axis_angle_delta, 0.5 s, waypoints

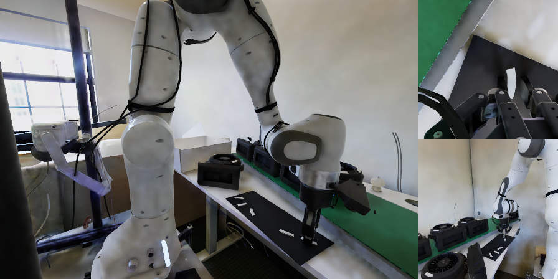R 379 -217 16, 0 0 -100, -93 -36 0, 22. Camera -75 -438 381, 48 85 -20, 87 -49 1

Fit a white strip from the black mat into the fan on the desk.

position: 0.0 0.0 0.1; gripper: 0.0
